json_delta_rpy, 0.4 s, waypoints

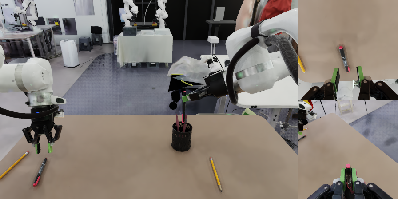R 612 -151 229, 39 75 -54, 84 -53 -13, 10. L 502 397 63, -47 -7 -88, 12 -99 1, 35. Camera -108 -11 593, 89 1 -46, 1 -100 -1

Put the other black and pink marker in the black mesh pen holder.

{"right": {"position": {"x": 0.5, "y": 5.9, "z": -0.1}, "rotation": {"roll": 0.1, "pitch": -0.2, "yaw": -0.1}, "grip": 0.00}, "left": {"position": {"x": -1.7, "y": 9.8, "z": -7.7}, "rotation": {"roll": 0.2, "pitch": -0.1, "yaw": -0.1}, "grip": 0.42}}
